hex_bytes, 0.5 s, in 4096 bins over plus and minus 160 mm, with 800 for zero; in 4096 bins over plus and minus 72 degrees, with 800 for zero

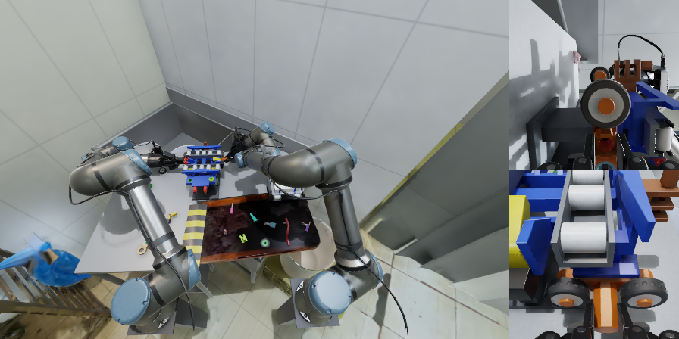R -142 850 770, -73 68 -5, -7 0 100, 23. L -392 854 757, 100 1 4, 1 -100 0, 22. Camera 951, 2 77 63, 100 -2 0

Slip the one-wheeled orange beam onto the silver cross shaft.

800800800800800800FFD8037FB900800800800FF8
